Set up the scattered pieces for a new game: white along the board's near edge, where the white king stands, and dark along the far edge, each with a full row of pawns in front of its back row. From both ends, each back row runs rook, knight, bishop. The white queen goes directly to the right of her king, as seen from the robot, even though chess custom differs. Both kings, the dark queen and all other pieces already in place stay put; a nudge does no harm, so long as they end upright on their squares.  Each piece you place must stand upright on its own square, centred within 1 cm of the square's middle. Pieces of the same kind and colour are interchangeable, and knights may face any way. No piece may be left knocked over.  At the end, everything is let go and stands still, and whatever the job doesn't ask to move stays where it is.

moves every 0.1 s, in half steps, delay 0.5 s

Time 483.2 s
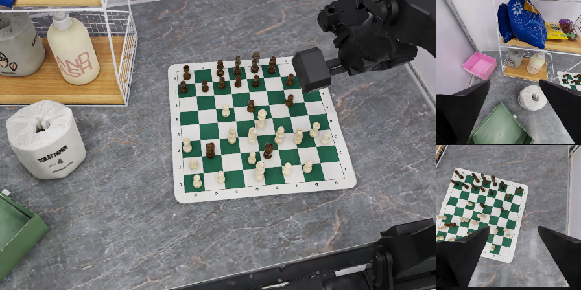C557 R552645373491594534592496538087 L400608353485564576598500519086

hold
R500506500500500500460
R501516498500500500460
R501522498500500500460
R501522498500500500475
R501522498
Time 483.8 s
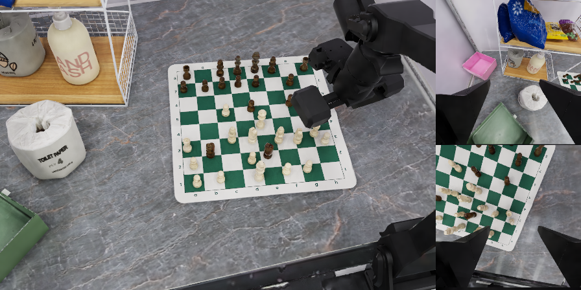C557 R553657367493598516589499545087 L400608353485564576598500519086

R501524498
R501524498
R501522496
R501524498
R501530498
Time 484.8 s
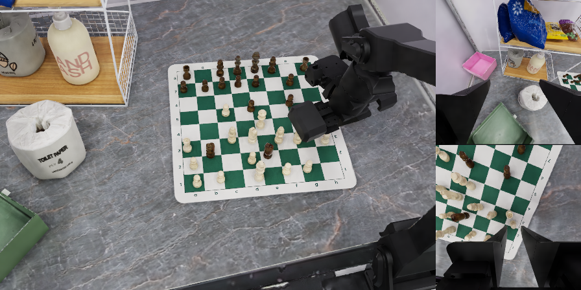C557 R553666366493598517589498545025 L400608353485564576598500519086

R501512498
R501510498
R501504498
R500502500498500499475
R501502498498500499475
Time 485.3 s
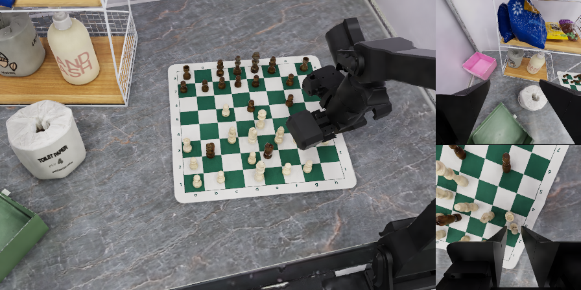C557 R553672366493598517589498545025 L400608353485564576598500519086

R500488500500500500489
R500478500500500500492
R503468484500500500492
R506468464500500500492
R504482472
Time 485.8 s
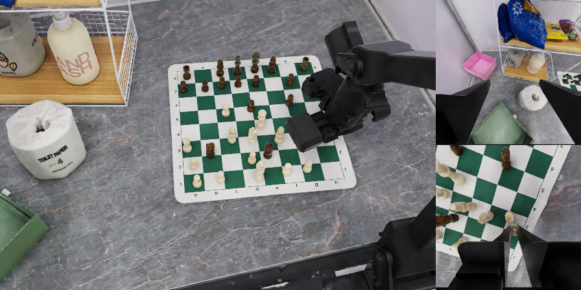C557 R553674366493598516589499545010 L400608353485564576598500519086

R501494490
hold
hold
hold
hold
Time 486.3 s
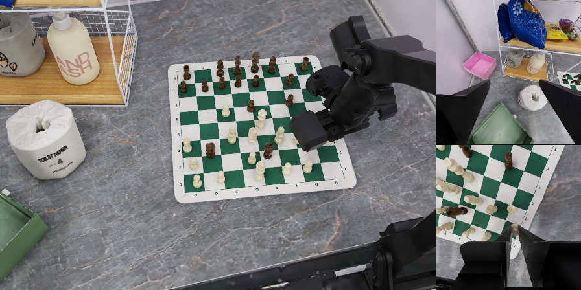C557 R554668362493598516589499545008 L400608353485564576598500519086

R500508492
R503516482
R503516482
R500516492
R501518498
R501518498
R501516498
R500510500
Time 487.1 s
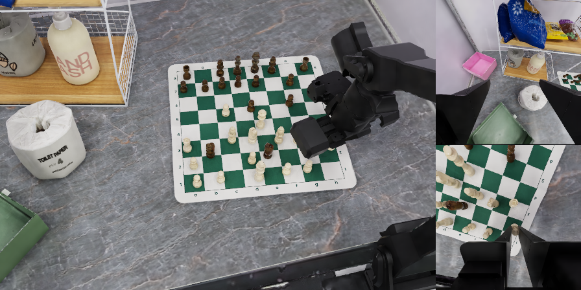C557 R554669360493598516589499545008 L400608353485564576598500519086

R501508498
R501504498500500500518
R501504498500500500518
R500490500500500500516
R500476500
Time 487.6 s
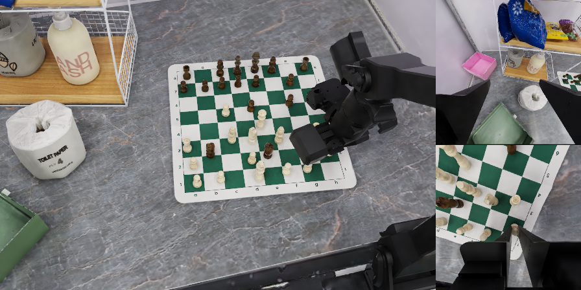C557 R554672359493598516589499545008 L400608353485564576598500519086

R489462524
R476454545
R470450558
R472452558
R483472535
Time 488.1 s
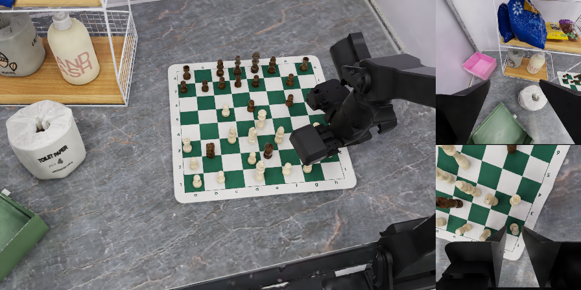C557 R554672359493598516589499545026 L400608353485564576598500519086

R494490513
hold
hold
hold
R501514498
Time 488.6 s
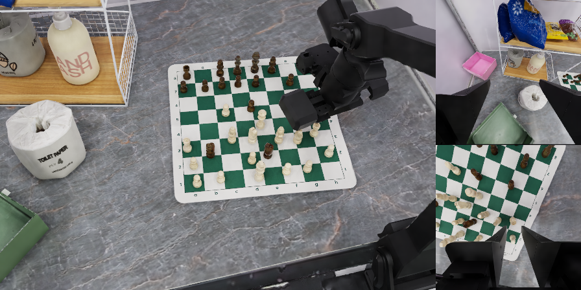C557 R549662369493598517589499545026 L400608353485564576598500519086

R501524498
R502530499
R502530501
R502530501
R500530500
R500532500
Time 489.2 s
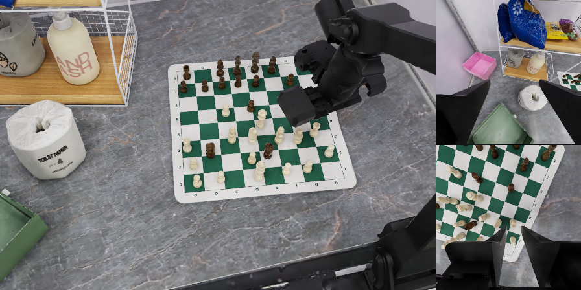C557 R548662371493598516589499545026 L400608353485564576598500519086

R502522501
R502514501
R499510502
R500510500
R500504500
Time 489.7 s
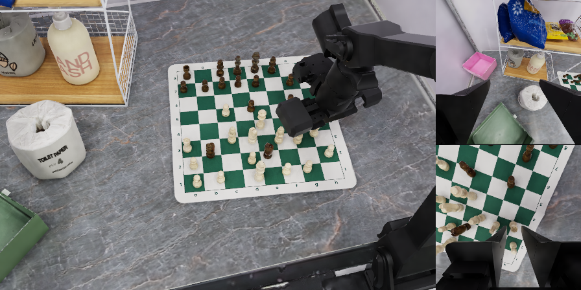C557 R548670371493598516589499545026 L400608353485564576598500519086

R501502498498500499474
R500502500500498500474
R500488500500500500489
R501478498500500500491
R507464477500500500491
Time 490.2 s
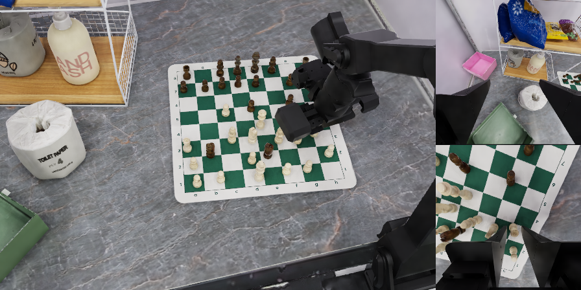C557 R549673371493598516590499544026 L400608353485564576598500519086

R516456453500500500491
R518452439
R519454437
R511472464
R503490488
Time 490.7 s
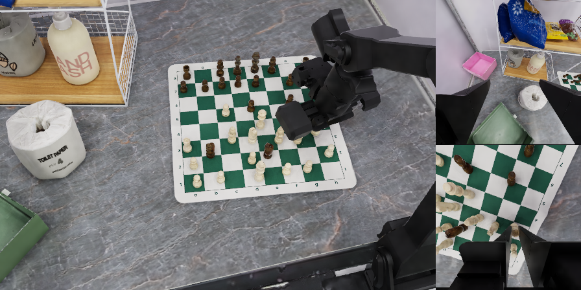C557 R549670370493598516589499545009 L400608353485564576598500519086

hold
hold
hold
R502508492
R505516483
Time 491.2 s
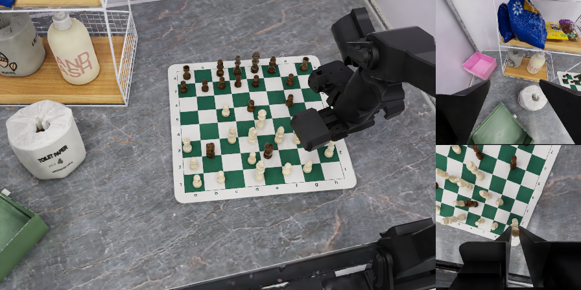C557 R553661358493599516590499544009 L400608353485564576598500519086

R507520477
R506518479
R506518479
R507520477
R507520477
R506518481
R503520490
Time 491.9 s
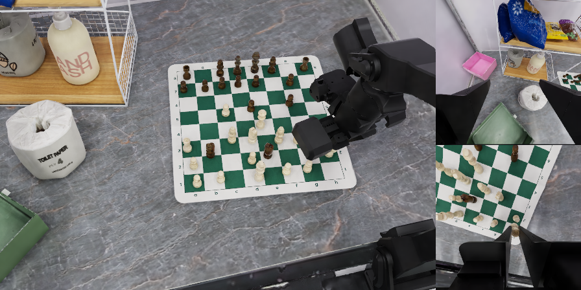C557 R553663356493599516589499545009 L400608353485564576598500519086

R499524498
R498522499
R500518500
R500514500
R500508500
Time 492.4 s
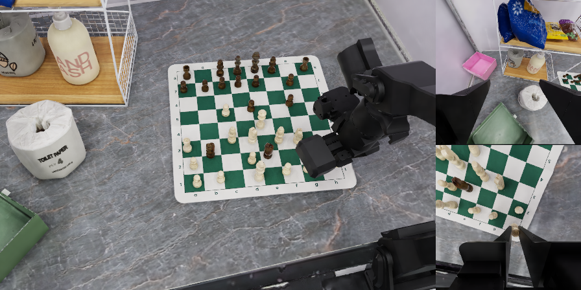C557 R555668350494599516589499545009 L400608353485564576598500519086

R500504500
R500502500500500500516
R500502500500500500516
R498490499500500500515
R498478499
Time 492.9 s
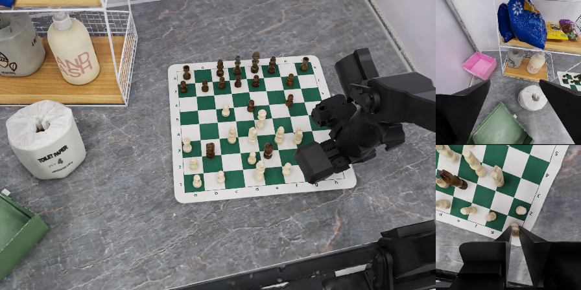C557 R555673350493598516589499545009 L400608353485564576598500519086

R492448500
R484428499
R487450500
R496484501
hold
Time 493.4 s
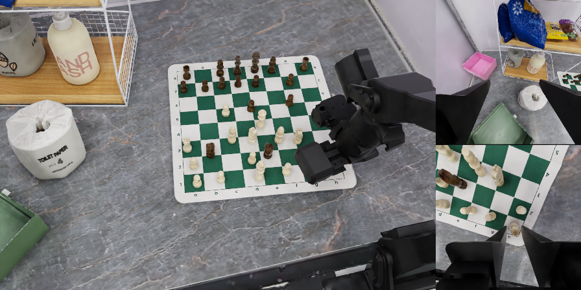C557 R555673350493598516589499545026 L400608353485564576598500519086

hold
hold
R480510503
R442530506
R430536502
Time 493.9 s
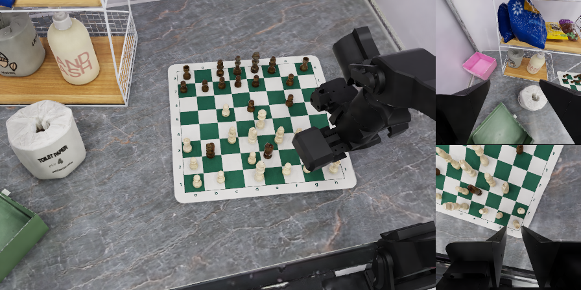C557 R553662350493598516590499545025 L400608353485564576598500519086

R460522501
R492506500
hold
hold
hold
hold
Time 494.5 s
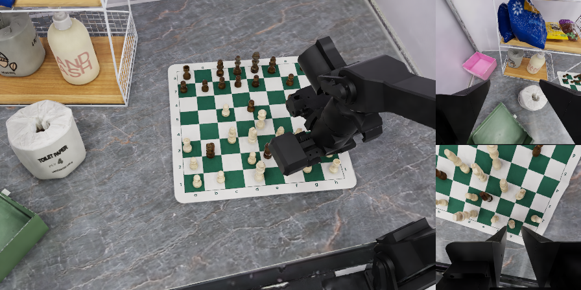C557 R544666350493598516590499545025 L400608353485564576598500519086

R499510502
R500522500
R502528501
R502524501
R502518501
R500514500
R500508500
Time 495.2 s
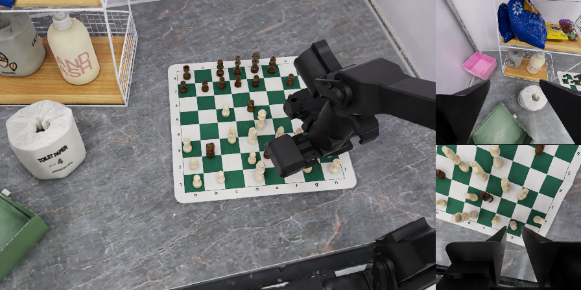C557 R543668350493598516590499545025 L400608353485564576598500519086

R500504500
R500502500500498500474
R501504498498498499474
R500490500500500500489
R500476500500500500492
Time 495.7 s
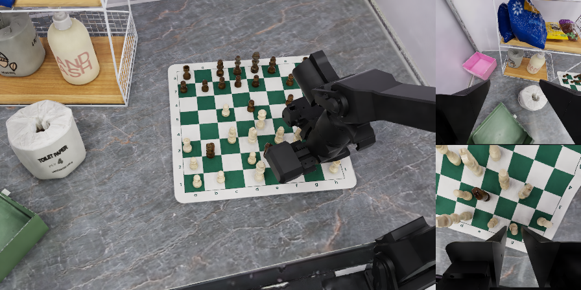C557 R543673351493598516589499545025 L400608353485564576598500519086

R503468518500500500492
R509466534500500500492
R507478527
R502494507
hold
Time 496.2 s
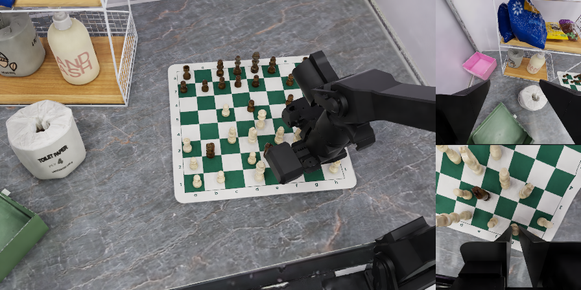C557 R543673350493599516589499546008 L400608353485564576598500519086

hold
hold
hold
R501508511
R502514521
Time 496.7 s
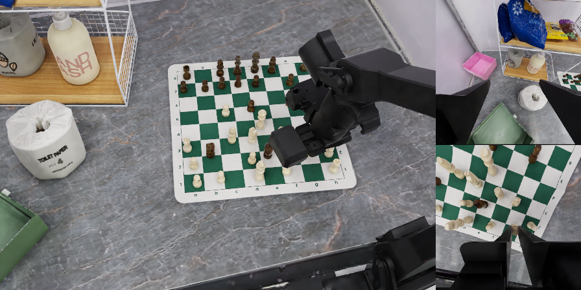C557 R544668355494599516589498546008 L400608353485564576598500519086

R503514524
R502516513
R501518504
R498518499
R498514499
R500510500
R500506500
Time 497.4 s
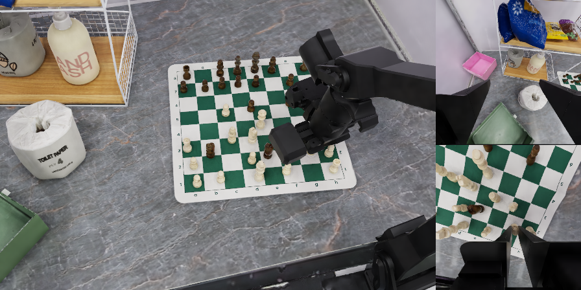C557 R545670358494599516589498545008 L400608353485564576598500519086

R500504500500500500521
R501502498500500500521
R500484500500500500519
R500466500
R489456517
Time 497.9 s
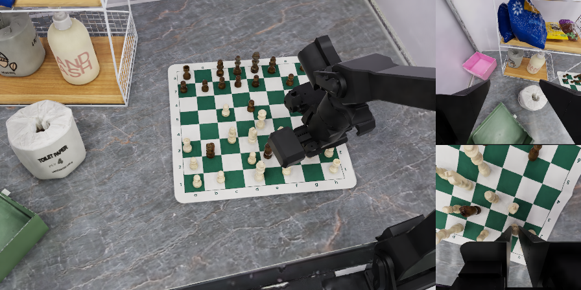C557 R545674358494599516589498545008 L400608353485564576598500519086

R480458534
R473458542
R473460542
R484476526
R493492508
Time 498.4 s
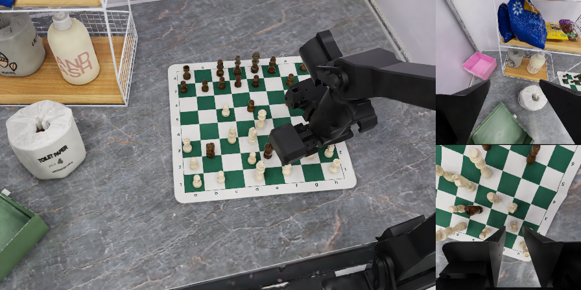C557 R545670359494599516589498545029 L400608353485564576598500519086

hold
hold
hold
hold
R502512501
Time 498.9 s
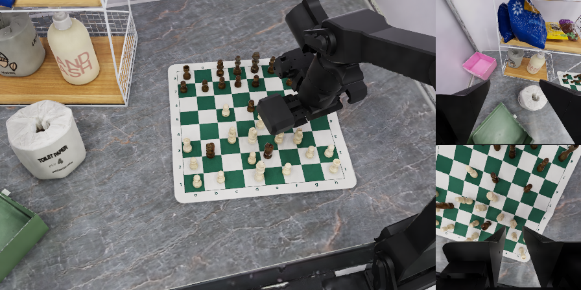C557 R539662367493598516589499546029 L400608353485564576598500519086

R502522501
R502530501
R502530501
R502532501
R502532501
R500520500
R500512500
R500510500
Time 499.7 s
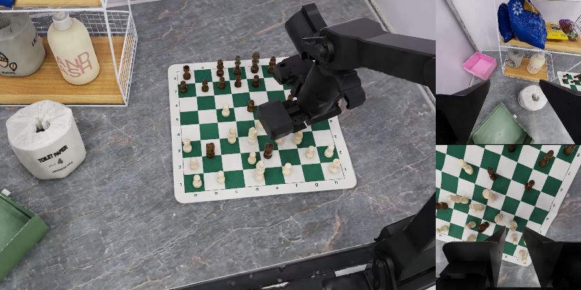C557 R540666367493599516589499545029 L400608353485564576598500519086

R501508498
R501506498
R500504500500500500471
R500502500500500500471
R500472500500500500486
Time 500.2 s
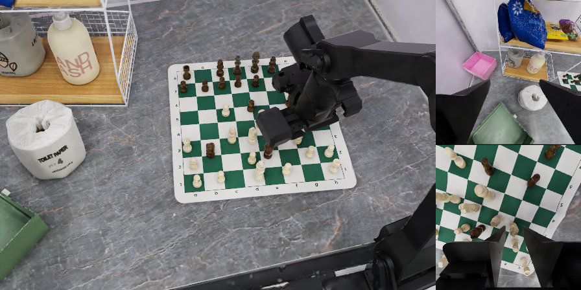C557 R540671367493599516589499545029 L400608353485564576598500519086

R501448498498500499488
R511432464500500500488
R525432424500500500488
R518460445
R508488481
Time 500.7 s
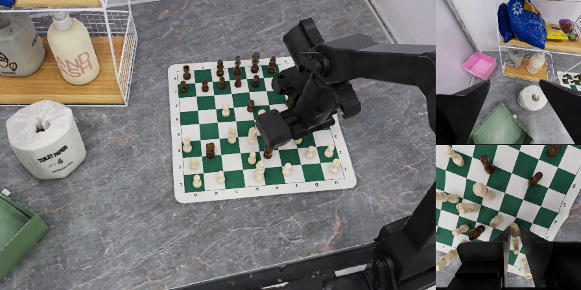C557 R540672367493598516589499545012 L400608353485564576598500519086

hold
hold
hold
R502510492
R505518485
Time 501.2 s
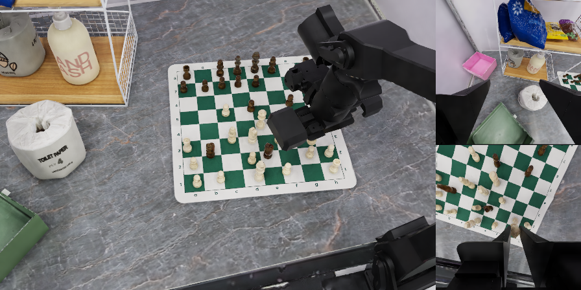C557 R543659357494599515589499546012 L400608353485564576598500519086

R508522481
R508522481
R506518485
R504518487
R505518485
R505522483
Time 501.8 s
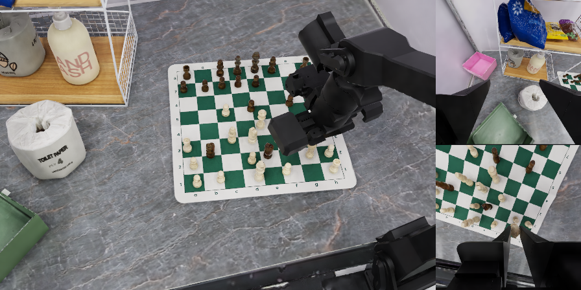C557 R543661355493599515589499546012 L400608353485564576598500519086

R506522481
R505518485
R504516493
R502518501
R499516502
